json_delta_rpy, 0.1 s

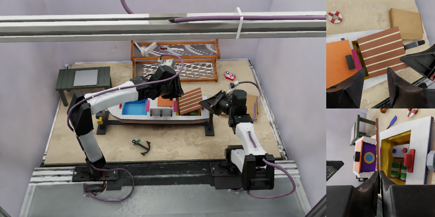R 243 -183 198, 78 58 -24, 9 -47 -88, 5. L 250 -65 262, 70 -48 -53, -31 -87 39, 38. Camera -638 29 1172, 66 -2 -75, -4 -100 0

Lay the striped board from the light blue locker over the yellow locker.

{"right": {"grip": 0.00}, "left": {"position": {"x": 0.4, "y": -1.6, "z": -0.7}, "rotation": {"roll": 2.8, "pitch": -0.5, "yaw": 0.2}, "grip": 0.44}}
